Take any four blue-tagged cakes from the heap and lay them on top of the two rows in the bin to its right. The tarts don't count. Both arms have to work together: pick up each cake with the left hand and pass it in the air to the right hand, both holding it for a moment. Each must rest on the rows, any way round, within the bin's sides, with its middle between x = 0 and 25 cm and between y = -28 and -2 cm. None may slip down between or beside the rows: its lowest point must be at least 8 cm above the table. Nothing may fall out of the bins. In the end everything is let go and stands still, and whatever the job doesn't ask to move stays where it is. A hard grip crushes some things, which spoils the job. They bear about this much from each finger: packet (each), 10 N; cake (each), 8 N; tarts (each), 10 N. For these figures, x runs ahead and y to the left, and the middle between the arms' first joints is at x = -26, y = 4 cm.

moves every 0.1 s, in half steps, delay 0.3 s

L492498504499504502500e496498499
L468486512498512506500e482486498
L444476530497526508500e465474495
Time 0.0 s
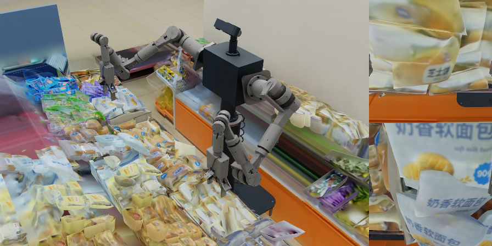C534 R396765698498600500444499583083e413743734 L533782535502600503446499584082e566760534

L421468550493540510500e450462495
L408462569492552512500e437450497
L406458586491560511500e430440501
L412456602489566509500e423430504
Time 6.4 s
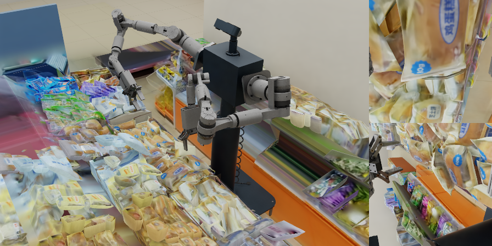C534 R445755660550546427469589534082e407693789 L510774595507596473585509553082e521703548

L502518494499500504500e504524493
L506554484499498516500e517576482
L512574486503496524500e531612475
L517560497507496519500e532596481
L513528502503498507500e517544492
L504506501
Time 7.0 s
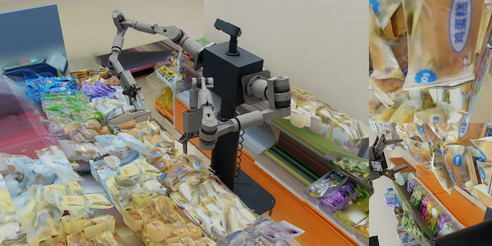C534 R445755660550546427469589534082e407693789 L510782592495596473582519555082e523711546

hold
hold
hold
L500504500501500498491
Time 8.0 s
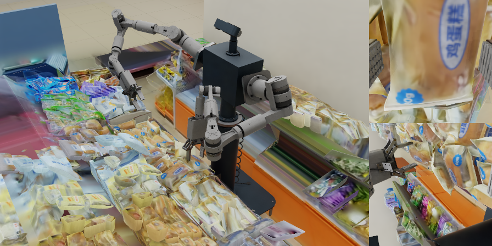C534 R445755660550546427469589534082e407693789 L511787592493596474580521556071e527722544

L501510498
L501514496
L499518494
L499522494e516534498
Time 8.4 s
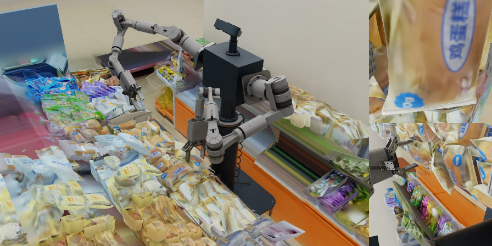C534 R445755660550546427469589534082e407693789 L511789591493596474580521556078e529726544

L500524493e517538499
L502524497
L501520496
L501512496
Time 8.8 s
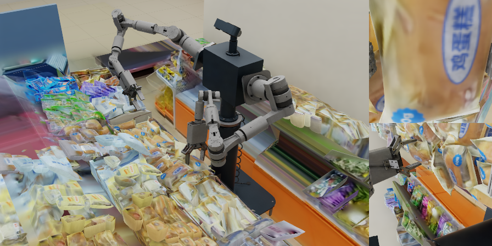C534 R445755660550546427469589534082e407693789 L511793590493596475581520555079e530729543

L501504498
hold
hold
hold
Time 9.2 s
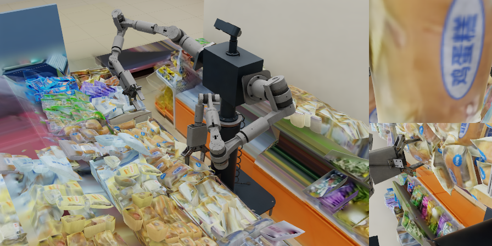C534 R445755660550546427469589534082e407693789 L511795590493597475581520556081e532731543

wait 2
L503476507
L504452512
L473434525511502502500e482482512
L448428535519504503500e486478507
L439426536523502506500
L438426535521502504500
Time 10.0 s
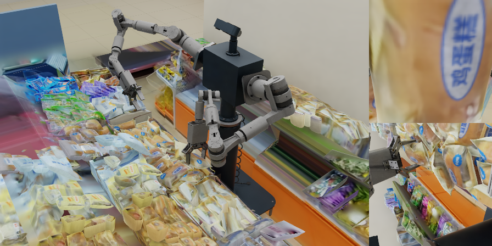C534 R445755660550546427469589534082e407693789 L510788592494597477581518555081e529728544

L465456520512500503500
L489486505
hold
hold
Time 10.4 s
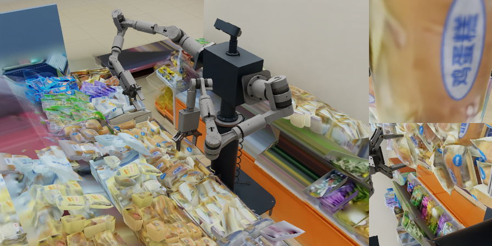C534 R445755660550546427469589534082e407693789 L499774599490599491582513556081e527723545

hold
L492500512503500499500e497498505
L474504543512502496500e489494512
L449504579524506497500e484492520
L425500604533506498500e479488527
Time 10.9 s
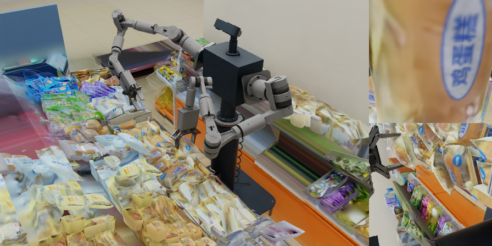C534 R445755660550546427469589534082e407693789 L499775600491599491581513557081e526722546

L404494618538506501500e477486535
L386486616539506507500e474484538
L379478605537502510500e477484538
L384474584531500511500e479486534
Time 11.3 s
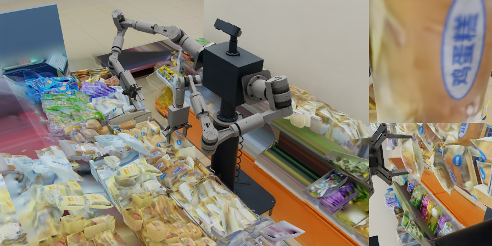C534 R445755660550546427469589534082e407693789 L483775621492599515584498554081e523720550

L404478561523500513500e484488528
L442486533513498509500e492492516
L479494510e496498507
L496498502
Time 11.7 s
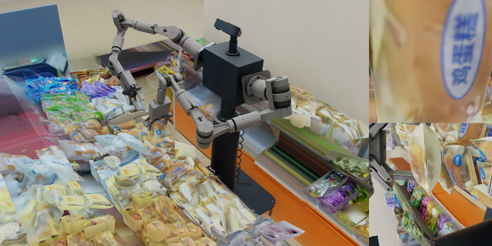C534 R445755660550546427469589534082e407693789 L459770639484591538585493552081e519718557

hold
hold
hold
hold
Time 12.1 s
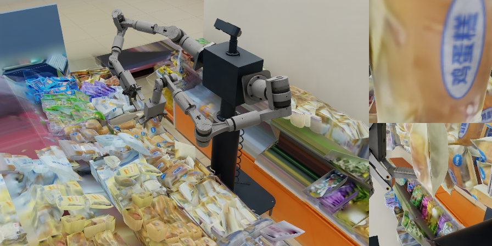C534 R445755660550546427469589534082e407694787 L457770641483590540585493552081e518717558

R509514475e490518479
R538548422498498503500e474558427
R575564384495492504500e466582381
R579548404495490504500e477564391
R542516456497494501500e491526448
R509502489
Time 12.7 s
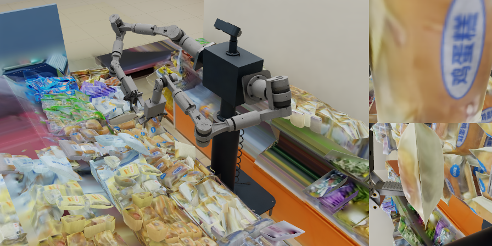C534 R451764646550547427466588533082e404700779 L457770641483590540585493552081e518717558

hold
hold
hold
R500500500500500500460
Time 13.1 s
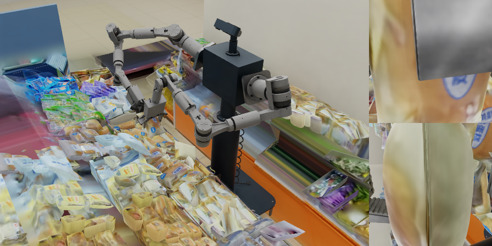C534 R457766640552546428465588531082e402706769 L457770641483590540585493552081e518717558

R500500500500500500460
R500500500500500500466
R500500500500500500486
hold
hold
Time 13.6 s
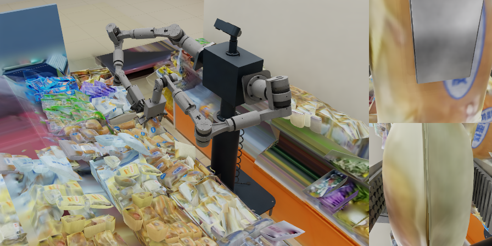C534 R457766640552546428465588531038e402706769 L457770641483590539585493552081e518717558

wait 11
L502492497
L503484492
L501482491
L503482492
L503480492
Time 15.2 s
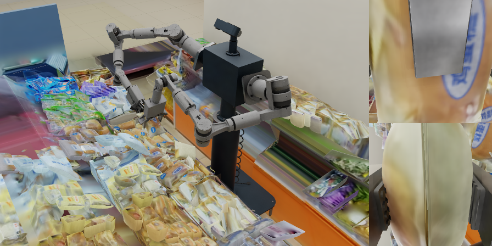C534 R457766640552545427466589531039e402706769 L457769641483590539585493552081e518717558

L503482492
L503480492
L504478491
L506452484
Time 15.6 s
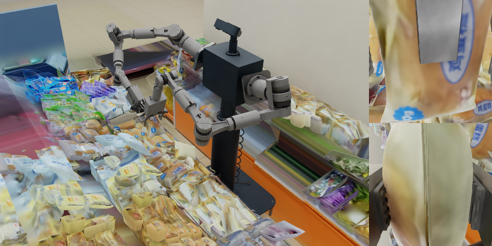C534 R457766641552546428465588531039e402706769 L458765639483590539585493552081e518714557

L509428479
L503450488
L499484497
hold
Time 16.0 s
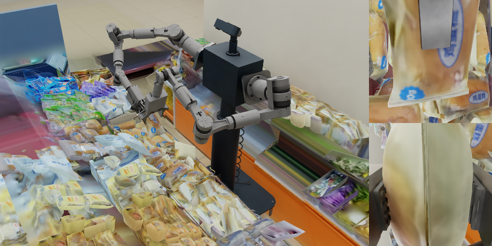C534 R457766641552546428465588531039e402706769 L460756636484590539585493552081e518711555

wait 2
R492500509502500501500
R483502518505502503500
R478502519505502503500
R478500519505502503500
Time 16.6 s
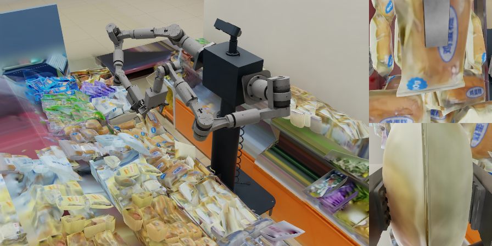C534 R457766641552546428465588532039e402705769 L459753635482590540585494552081e518707554

R478502519506502502500
R481502518e503494514
R482504517503502502500e503498514
R479508517506502502500
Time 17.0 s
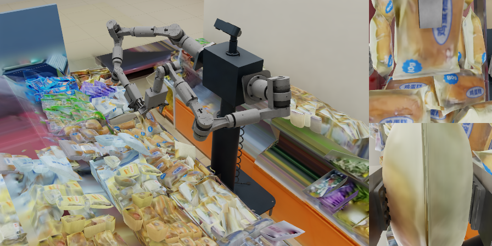C534 R452767645550550429464586536039e402702772 L459753635482590540585494552081e518707554

R478510519506502502500
R479508517505502503500
R478508519505502503500
R478508519504500501500
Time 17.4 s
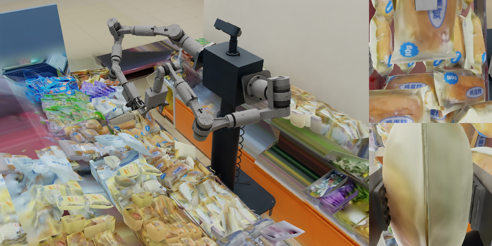C534 R448768649549553431463584539039e403700775 L459753635482590540585494552081e518707554

R485506512
R486508510503502502500
R484512513505502503500
R482512517506502502500
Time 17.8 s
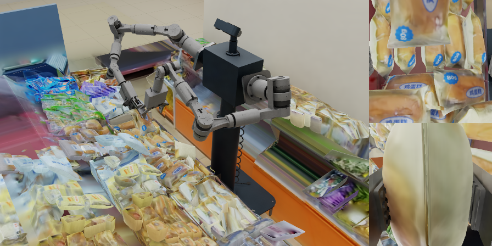C534 R444770652547556432463583542039e403697777 L459753635482590540585494552081e518707554

R481514518
R479514517503502502500
R479514517506502502500
R488508511
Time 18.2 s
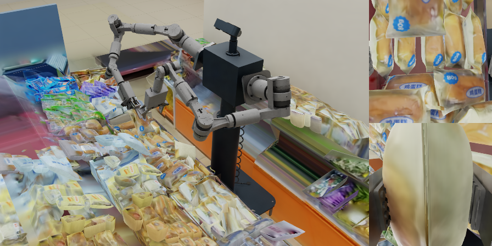C534 R440772655546559433462581545039e404696778 L459753635482590540585494552081e518707554

R489510509503502502500
R485516512505502503500
R483518515506502502500
R483518515506502502500
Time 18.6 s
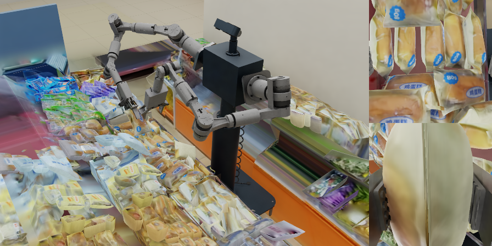C534 R437775658544561435462579548039e404695779 L459753635482590540585494552081e518707554

R483518515506500502500
R488512511
R486514510505502503500
R485518512508504503500
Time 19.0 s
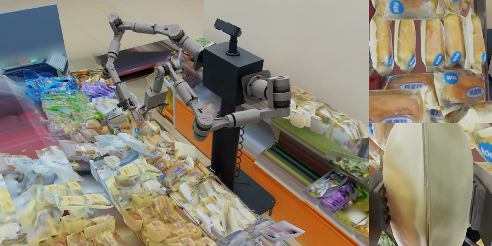C534 R434779662543565437461576552040e404694779 L459753635482590540585494552081e518707554

R484518513508502503500
R485518512508502503500
R492518504
R497518501
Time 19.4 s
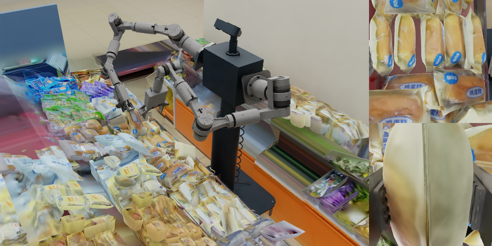C534 R431782664541569440460573556040e404694779 L459753635482590540585494552081e518707554

R500516500
R502512501
R502506501500500500531
R500502500500500500531
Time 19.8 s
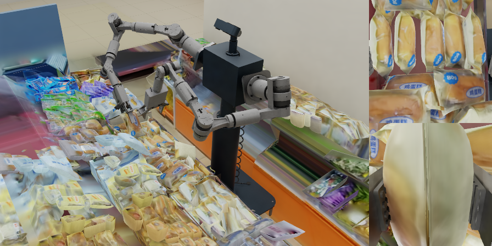C534 R429786665540570441460571558040e404694778 L459753635482590540585494552081e518707554

R500500500500500500523
R500500500500500500506
hold
hold
